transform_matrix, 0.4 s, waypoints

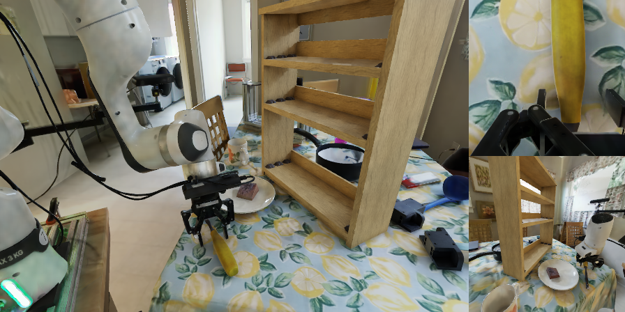R 417 -58 11, -2 -39 -92, -100 3 0, 61. Camera 297 -529 490, 34 83 -43, 91 -40 -5
matrix: -0.028 -0.999 -0.017 0.417 -0.922 0.033 -0.386 -0.058 0.386 0.004 -0.922 0.011; gripper: 0.061

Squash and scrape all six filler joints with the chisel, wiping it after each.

matrix: -0.024 -1.000 -0.006 0.421 -0.923 0.025 -0.383 -0.057 0.383 -0.003 -0.924 0.014; gripper: 0.060
